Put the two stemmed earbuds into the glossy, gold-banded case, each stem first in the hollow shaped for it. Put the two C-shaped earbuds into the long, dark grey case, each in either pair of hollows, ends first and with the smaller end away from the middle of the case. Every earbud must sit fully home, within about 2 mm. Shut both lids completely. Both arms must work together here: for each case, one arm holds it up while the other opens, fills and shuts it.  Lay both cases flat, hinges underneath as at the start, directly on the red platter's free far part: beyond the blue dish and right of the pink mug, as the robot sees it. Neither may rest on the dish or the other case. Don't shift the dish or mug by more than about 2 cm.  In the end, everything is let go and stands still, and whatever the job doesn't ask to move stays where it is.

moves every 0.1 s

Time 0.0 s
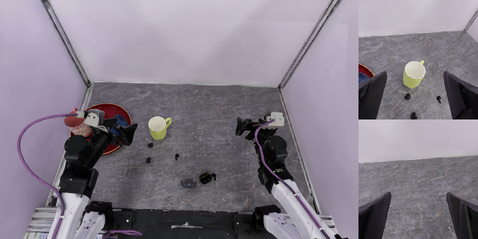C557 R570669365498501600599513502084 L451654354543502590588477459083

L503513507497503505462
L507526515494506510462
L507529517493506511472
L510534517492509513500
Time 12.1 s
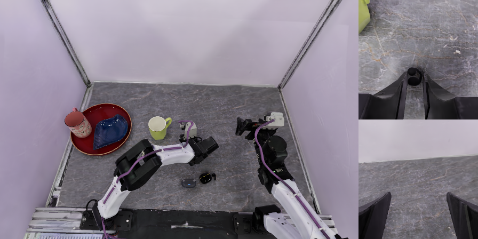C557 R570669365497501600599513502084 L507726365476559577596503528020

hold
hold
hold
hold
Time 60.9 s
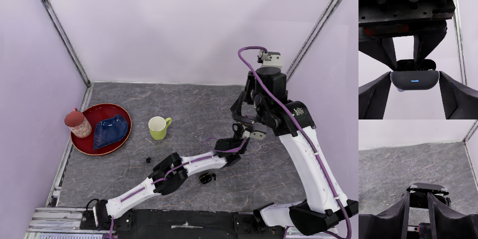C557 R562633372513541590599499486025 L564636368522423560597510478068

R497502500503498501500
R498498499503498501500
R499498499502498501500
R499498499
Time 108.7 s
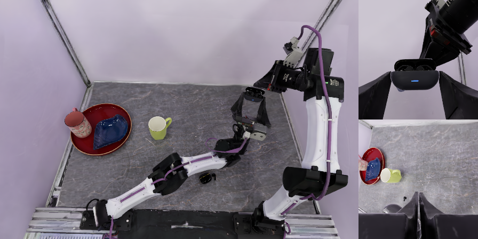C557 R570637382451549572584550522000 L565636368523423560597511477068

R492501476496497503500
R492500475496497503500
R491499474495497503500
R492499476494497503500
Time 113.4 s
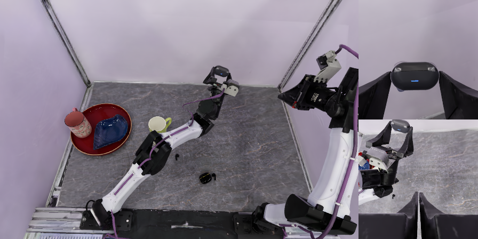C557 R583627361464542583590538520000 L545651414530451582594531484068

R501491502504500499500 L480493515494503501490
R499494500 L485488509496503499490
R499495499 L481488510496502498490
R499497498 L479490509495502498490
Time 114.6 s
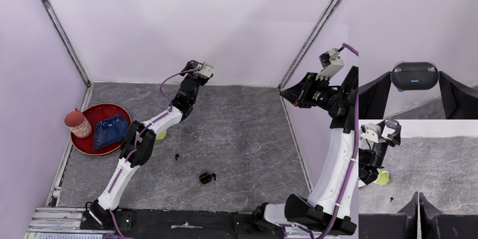C557 R583625362465539585591535522000 L520663435526477594592536484068

R499502498 L474494503493501496490
R499502498 L480488500496501496490
R499502499 L476488501496500495490
L475490500495500495490
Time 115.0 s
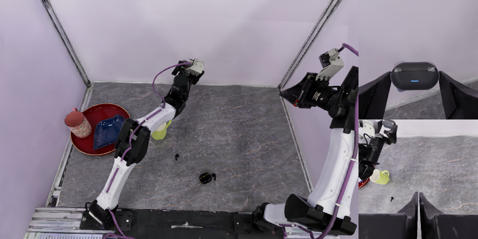C557 R583625362464540585591535522000 L510668440522487597592535484068

L472494501493500495490
L479490499496500495490
L476490498496499495490
L475492497495499495490
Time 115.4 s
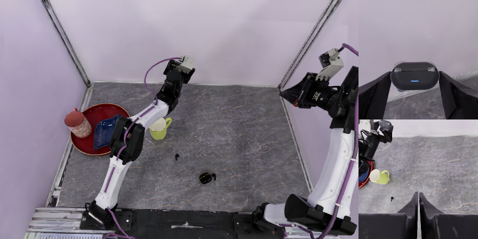C557 R583625362464540585591535522000 L500671443518495598593534485068

L472496496493499495490
L479489496496499494490
L475490495496498494490
L475492494495498494490
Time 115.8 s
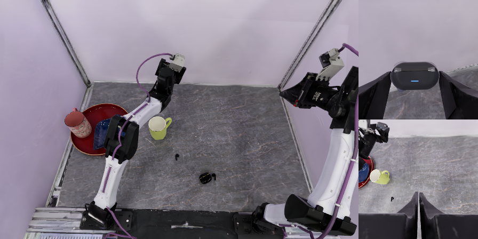C557 R583625362464540585591535522000 L489677445513506599594532486068

L471496493494498494490
L479490493497499494490
L476491493496498493490
L475493491496497493490
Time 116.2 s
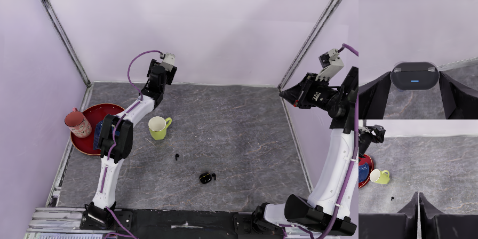C557 R583625362464540585591536521000 L479680446508514599595530488068

L472496490494497493490
L479492490497498494490
L477492490496497493490
L476493488496496493490
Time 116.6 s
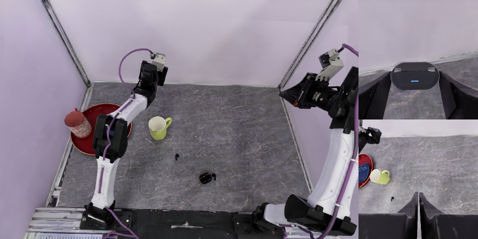C557 R583625362464540585591536521000 L467685445503525597596527491068

L472496486494495492490
L480492488497497493490
L477493487496496493490
L477495485496496493490
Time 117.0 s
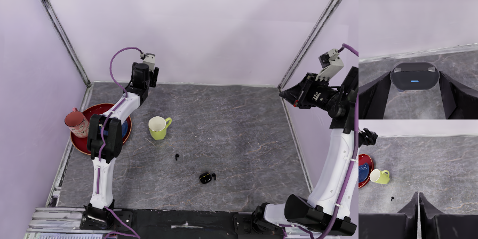C557 R583625362464540585591536521000 L456689443497533594597523495068

L473499482494495492490
L480494485497496493490
L478494484497495493490
L478495482496494493490
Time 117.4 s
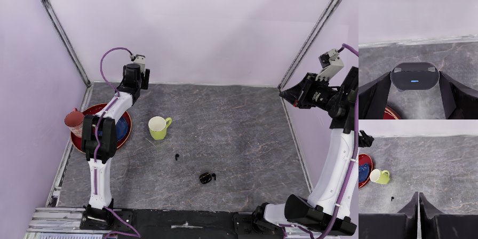C557 R583625362464540585591536521000 L447692440492541591598520499068

L475499479494494492490
L482495483497495493490
L480496481496494493490
L480498478496493493490
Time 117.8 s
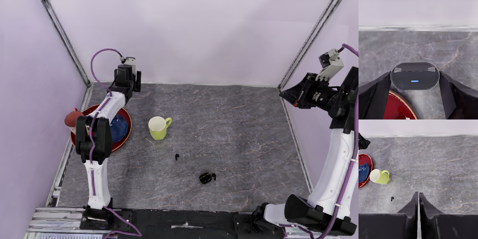C557 R583625362465540585591536521000 L436696435487551585599516506068

L477500475494493492490
L483496480497494493490
L481496479497493493490
L482498476496493492490
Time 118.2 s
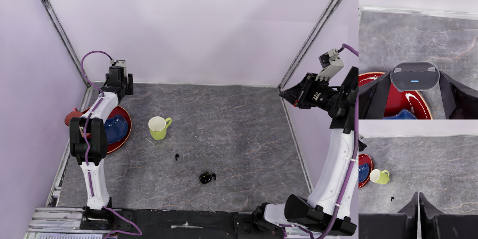C557 R583625362465540585591536521000 L426699430483559579598512513068

L479501470494492491490
L485497477496493493490
L484499475496492493490
L485501473496492493490
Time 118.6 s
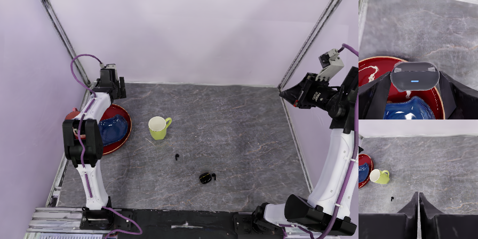C557 R583625362465540585591536521000 L418702424479565573598509519068

L482505468494491492490
L486501475496493493490
L490506480498493494490
L497510484499495495490
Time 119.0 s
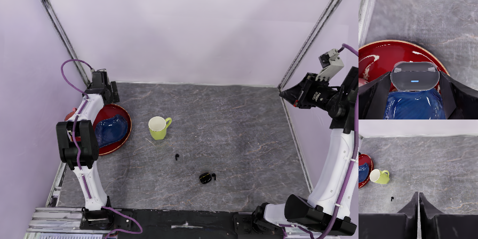C557 R583625362465540585591536521000 L410705416477572565596506528068

L501515485499496495490
L502508490501497496490
L503505496504498497490
L505504500505499498490
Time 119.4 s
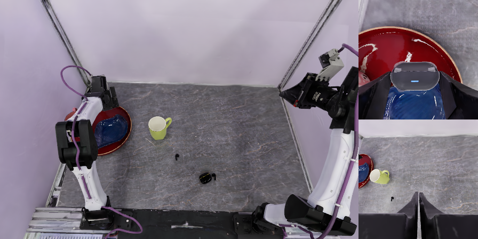C557 R583625362465540585591536521000 L409711411477577560595505531068

L507504503506500499490
L507502506507500499490
L506501507507500499490
L506502507507500499490
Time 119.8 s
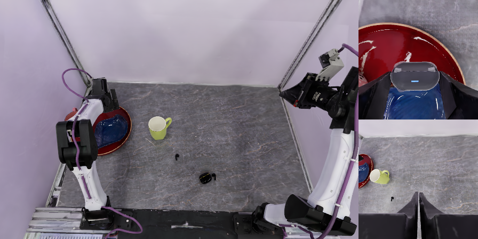C557 R583625362465540585591536521000 L409714410477577560595505531068

L506504506506500499490
L506506505506500499490
L506505505505500499490
L506503505505500499490
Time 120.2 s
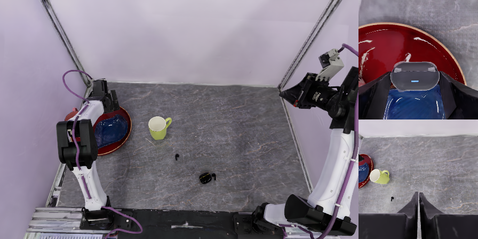C557 R583625362465540585591536521000 L409716410477576561595504531068

L506501506505500499490
L506501505505500499490
L506501505504500499490
L506502504504500499490
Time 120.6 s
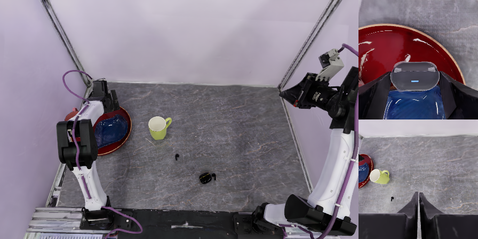C557 R583625362465540585591536521000 L409716411477575562595503531068

L506501504503500500490
L505499504503501500490
L505497504
L503497502
